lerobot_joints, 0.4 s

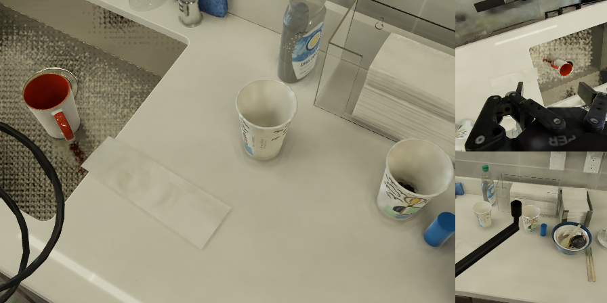R joints -8 -51 -15 -149 3 107 -4, 314 -91 333, 19 19 -96, 22 95 23, 84. Camera 211 -449 748, 43 26 -86, 52 -85 0
{"j1.pos": -7.9, "j2.pos": -51.1, "j3.pos": -14.6, "j4.pos": -149.3, "j5.pos": 3.0, "j6.pos": 106.8, "j7.pos": -4.5, "grip.pos": 99}

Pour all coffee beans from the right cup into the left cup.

{"j1.pos": -7.6, "j2.pos": -45.4, "j3.pos": -17.5, "j4.pos": -147.6, "j5.pos": 10.1, "j6.pos": 106.4, "j7.pos": -0.6, "grip.pos": 100}
